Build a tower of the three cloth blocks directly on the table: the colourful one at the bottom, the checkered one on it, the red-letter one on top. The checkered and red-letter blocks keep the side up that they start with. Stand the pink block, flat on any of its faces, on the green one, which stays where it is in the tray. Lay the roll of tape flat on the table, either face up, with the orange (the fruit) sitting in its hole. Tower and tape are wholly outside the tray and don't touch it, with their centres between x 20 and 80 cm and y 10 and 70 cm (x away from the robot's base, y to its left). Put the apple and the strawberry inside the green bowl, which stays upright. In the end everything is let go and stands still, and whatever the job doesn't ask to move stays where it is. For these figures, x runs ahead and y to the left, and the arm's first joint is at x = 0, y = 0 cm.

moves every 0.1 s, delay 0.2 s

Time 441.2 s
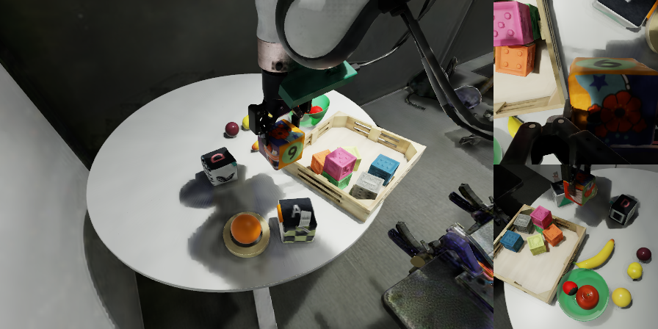C547 R508596353500600501413500451079e598473297

R484559508
R489552508
R491542507
R492534505
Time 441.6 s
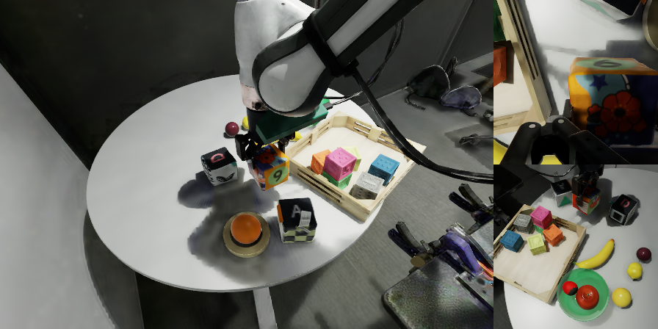C547 R504614353501600500411501453079e589482302

R494525503
R497519501
R497512501
R497506501
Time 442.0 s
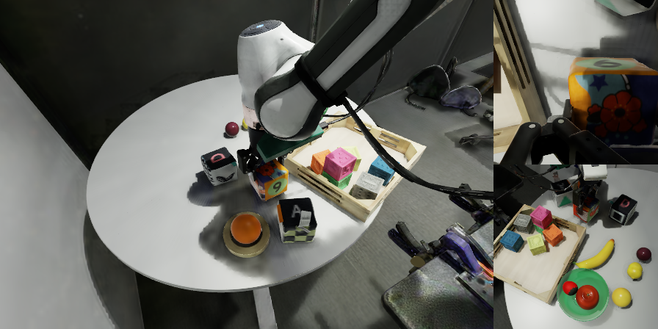C547 R504623353501600500411501454079e586487305

R497503502
R496502502
R497502502
R497502502
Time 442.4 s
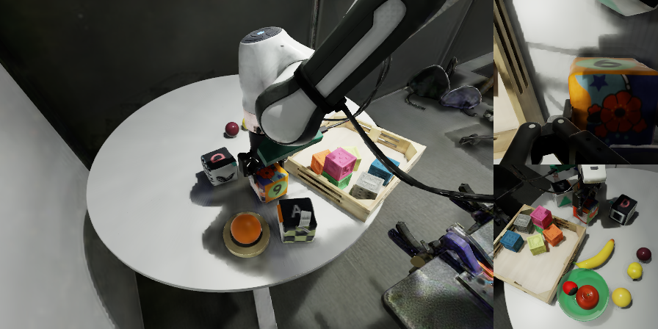C547 R504624353501600500411501454079e585487305

R497502501
R498502500
R499502500
hold
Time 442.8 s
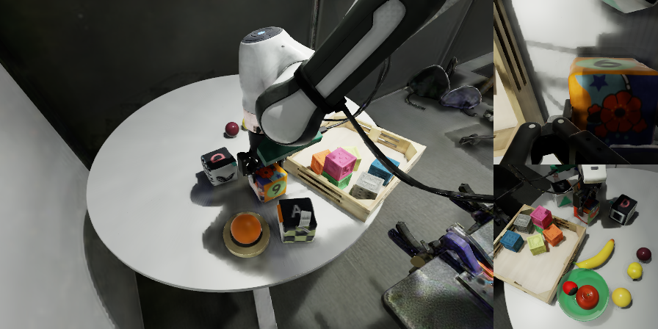C547 R503624354500600500411500454079e585488305

hold
hold
R500500500500500500514
R500500500500500500509
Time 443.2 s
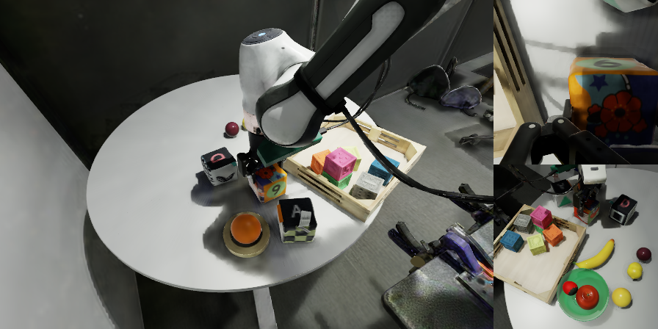C547 R503625354500600500411500454079e585488305

R500500500500500500509
R500500500500500500505
hold
hold
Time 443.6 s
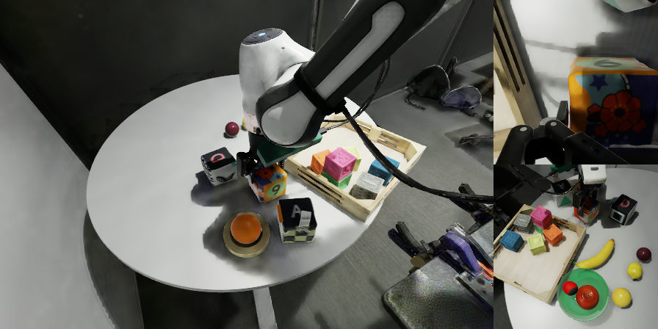C547 R503625354500600501411500454088e585488305

R502491497
R505482494500501500500
R510470482499506500500
R516460471499512499500
R527458452499518499500
R536460438498523499500
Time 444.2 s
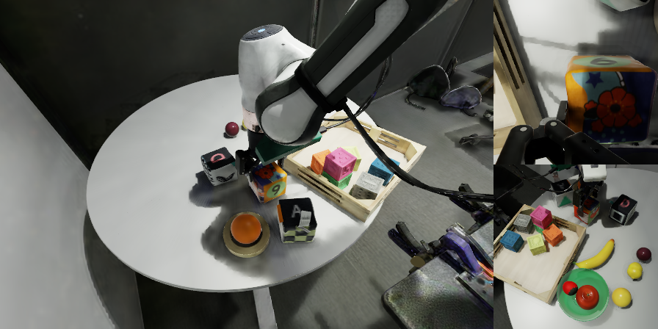C547 R503621352499600501409500458088e586485302

R540468432498525499500
R542475434498525499500
R538483444499522500500
R535489453499519501500
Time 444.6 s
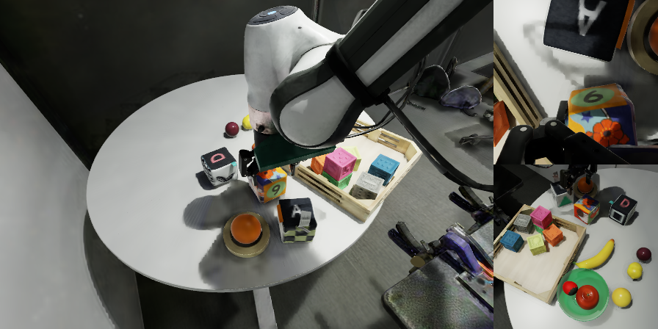C547 R509612336501600501402501480088e592476294

R528495465499515501500
R523500475499511501500
R516499484499507501500
R511498491499504501500
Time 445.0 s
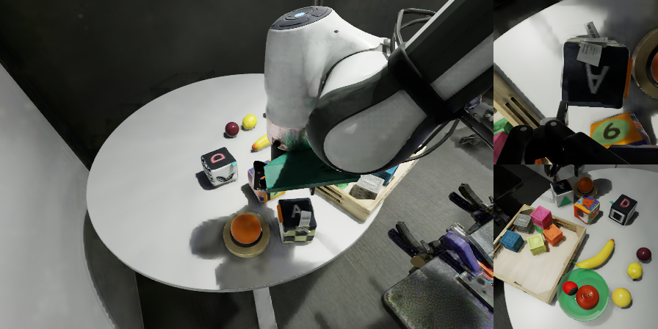C547 R516612325501600501400501496088e597470288

R508495494
R507494495
R506493495
R506493494
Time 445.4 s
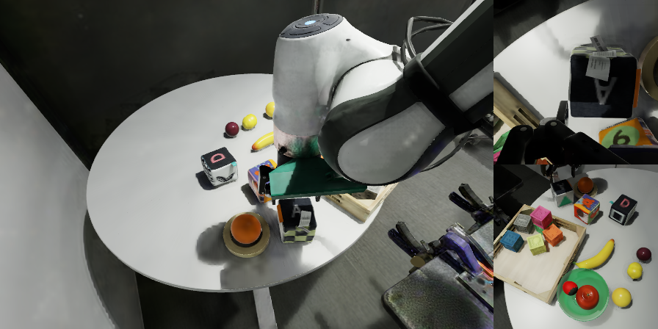C547 R517613324501600501400501498088e598470287

R505494495
R504495496
R503497498
hold
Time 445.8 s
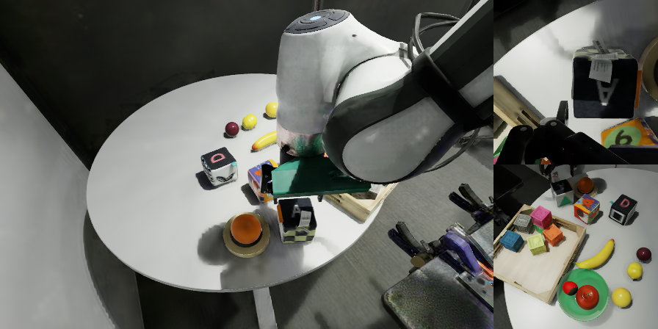C547 R519611323500600501400500500088e599469286

hold
R499502501
R498502501
R498502501
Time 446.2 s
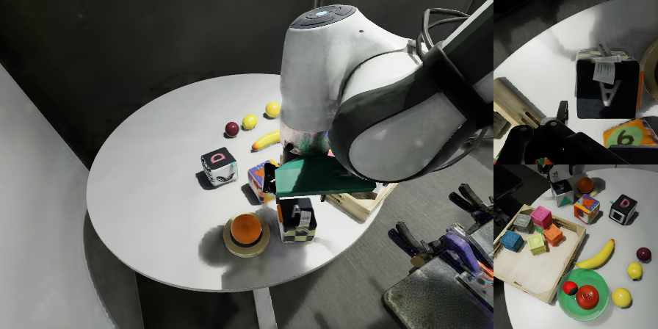C547 R519611322500600501400500500088e600468286

R498502501
R498502501
R498502501
R498502501
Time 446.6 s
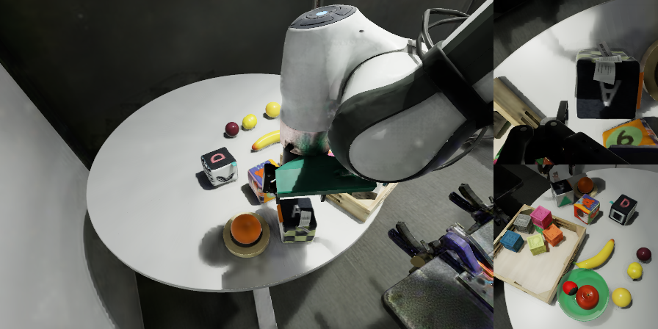C547 R519611322500600500400500499088e600468286

R498502501
R498502501
R498502501
R498501501
R498501501
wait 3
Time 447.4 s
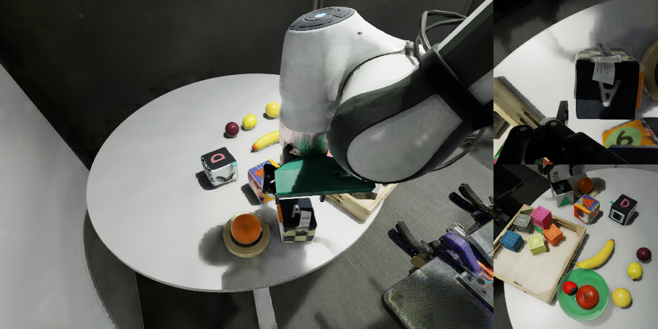C547 R519611322500600500400500499088e599468286

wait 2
R498506501
R495512502
R495520501
R496527501
R497530500
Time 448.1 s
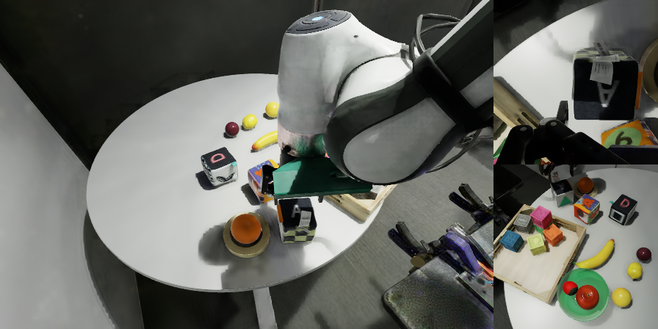C547 R518613323500600500400500499088e597470287

R498530500
R498526501
R497523501
R500517500
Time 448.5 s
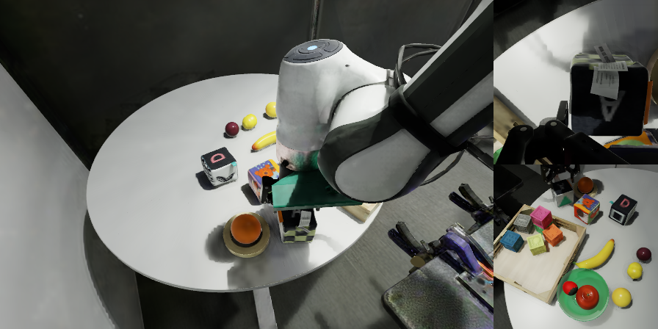C547 R518622323500600500400500499088e593473289

R502514498
R503508498
R502504498
R501501498
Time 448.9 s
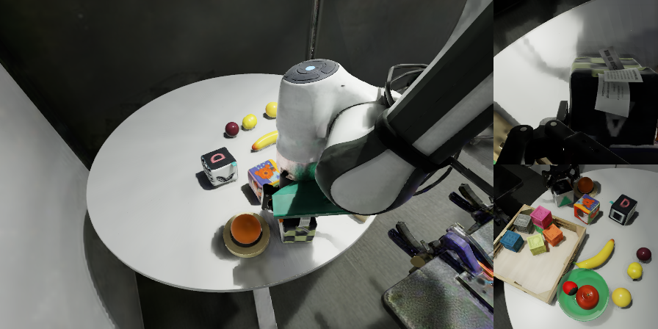C547 R518627323500600500400500499088e590476291

R501499499
R501499499
R501499499
R501499499
R502499499
R502499499
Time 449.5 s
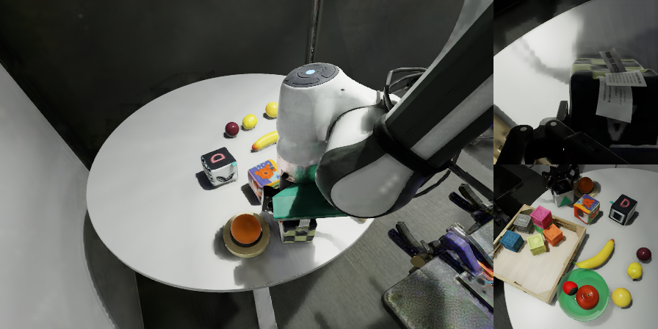C547 R518627322500600500400500499088e589476291

R502499499
R503499499
R502499500
R502499500
R501498500
R501498500
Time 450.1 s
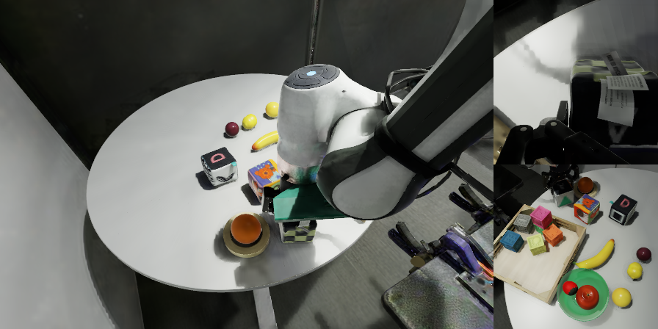C547 R518628322500600500400500499088e589476291

R501498500
R501498500
R501498500
hold
hold
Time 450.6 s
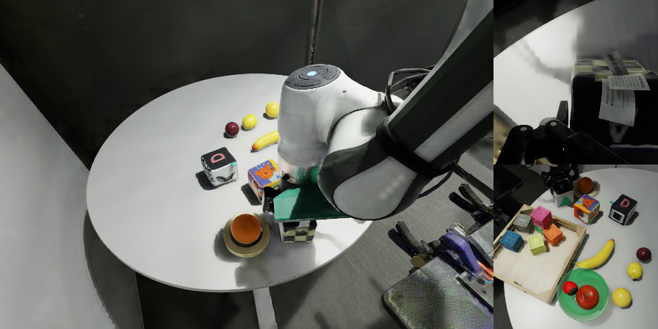C547 R519627322500600500400500499088e589476291

hold
hold
hold
R500500500500501500460
R500500500500501500460
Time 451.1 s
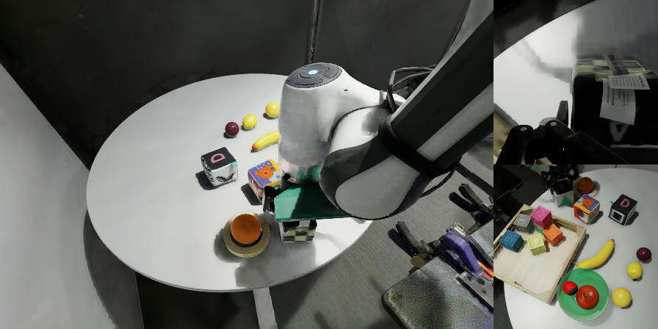C547 R519627322500600500400500499088e590476291

R499500500500500500460
R499500500500500500460
R500501500500500500460
R500501500500500500460
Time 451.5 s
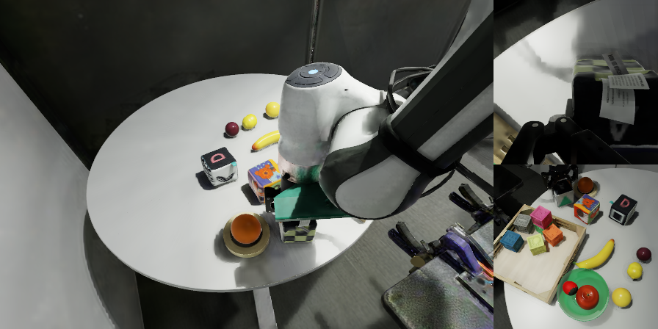C547 R519627322500600501400500500076e590476291

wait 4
R501491499
R503482499
R502463501500499500490
R502447503499498499490
R497432513499493499490
